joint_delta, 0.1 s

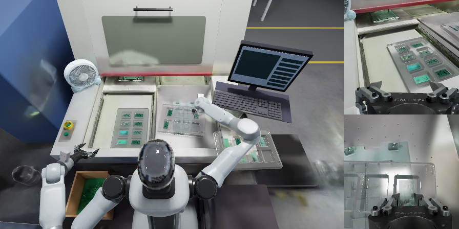R joints -129 -45 87 87 152 -33 47, 615 -255 45, 36 -3 -93, -10 -100 -1, 33. L joints 138 -50 -112 -122 -58 29 44, 297 457 148, 76 -28 -59, -36 -93 -3, 101. Camera -192 -49 1239, 56 -1 -83, 0 -100 1

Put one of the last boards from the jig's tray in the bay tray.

R521503505502517487515467
